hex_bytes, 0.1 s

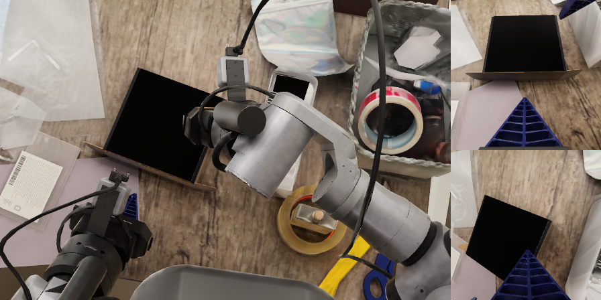R -26 1039 259, -31 87 38, 95 31 6, 0. L -147 1057 139, 25 69 67, 94 1 -35, 0. Camera 1136, 0 98 20, 100 0 0

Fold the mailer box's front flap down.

800800800800800800FFF8007FA7FD800800800FF9
